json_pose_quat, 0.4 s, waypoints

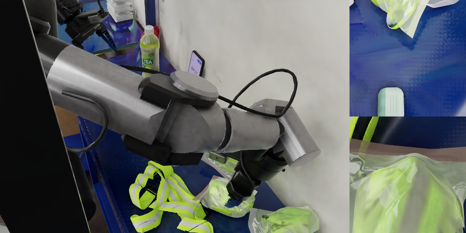R 393 -298 42, -20 27 -94, 79 61 1, 63. L 240 241 176, 47 -51 -72, -74 -67 0, 101. Camera 37 -740 789, 31 68 -66, 91 -41 0
{"right": {"position": [0.393, -0.298, 0.042], "rotation": [0.153, -0.433, -0.885, -0.079], "gripper": 0.063}, "left": {"position": [0.240, 0.241, 0.176], "rotation": [0.149, 0.848, -0.376, 0.342], "gripper": 0.101}}

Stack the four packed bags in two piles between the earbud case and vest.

{"right": {"position": [0.394, -0.299, 0.106], "rotation": [0.152, -0.431, -0.886, -0.079], "gripper": 0.022}}
